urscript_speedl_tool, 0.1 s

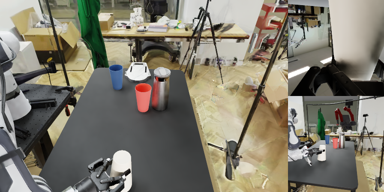R -71 594 394, 74 0 67, -67 0 74, 66. Camera 717, 1 60 80, 100 -1 0

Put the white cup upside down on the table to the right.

speedl(in_tool([0.000, 0.000, 0.000, 0.00, 0.00, 0.00]), a=5)
rq_move(0)
